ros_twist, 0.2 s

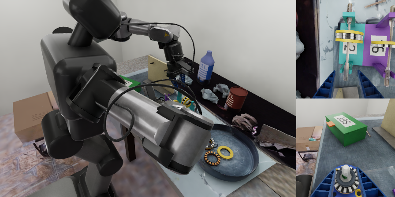R 236 -47 84, 8 91 -41, 100 -9 1, 36. L 456 -74 125, 12 -34 -93, -99 -1 -12, 38. Camera -111 -650 659, 42 67 -62, 84 -54 0

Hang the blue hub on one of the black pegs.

right_twist: {linear: {x: 0.008, y: 0.053, z: -0.081}, angular: {x: 0.00, y: 0.00, z: 0.00}}
right_gripper: {position: 0.036}
left_twist: {linear: {x: 0.000, y: 0.000, z: 0.000}, angular: {x: 0.00, y: 0.00, z: 0.00}}
left_gripper: {position: 0.038}
